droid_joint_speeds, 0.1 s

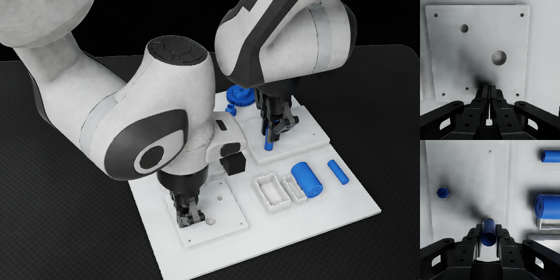R joints 7 20 4 -132 -3 152 40, 514 -147 68, -1 0 -100, -95 -32 1, 15. L joints -12 16 -18 -149 20 164 -22, 357 12 34, 1 1 -100, -95 -31 -1, 1. Camera -119 -2 700, 70 -4 -72, -5 -100 0

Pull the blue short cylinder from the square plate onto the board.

[-0.01, -0.12, 0.01, -0.01, 0.02, -0.11, -0.02, 1.00, 0.00, 0.00, 0.00, 0.00, 0.00, 0.00, 0.00, 1.00]
